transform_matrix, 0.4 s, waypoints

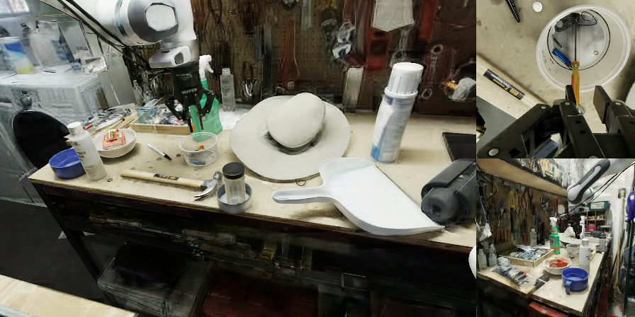R 539 -301 124, -8 -7 -99, 63 -78 0, 26. Camera -53 -614 453, 79 26 -56, 27 -96 -6
matrix: 0.774 0.627 -0.084 0.539 0.624 -0.779 -0.068 -0.301 -0.108 0.000 -0.994 0.124; gripper: 0.026

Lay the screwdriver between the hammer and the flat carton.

matrix: 0.772 0.630 -0.082 0.538 0.626 -0.777 -0.068 -0.302 -0.107 0.001 -0.994 0.091
